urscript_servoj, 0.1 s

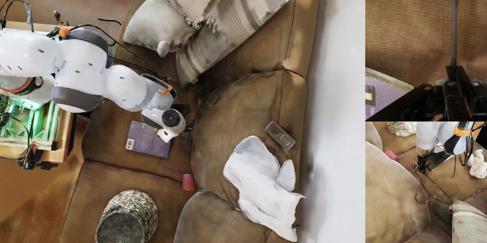R joints -5 71 -1 -97 16 174 66, 585 -87 197, 11 0 -99, 99 4 11, 6. Camera 612 -225 1406, -2 15 -99, 100 10 0
servoj([-0.0830, 1.2440, -0.0254, -1.6870, 0.2770, 3.0437, 1.1536])
rq_move(237)

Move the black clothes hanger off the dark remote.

servoj([-0.1926, 1.1854, -0.0082, -1.7638, 0.2551, 3.0497, 1.0748])
rq_move(255)
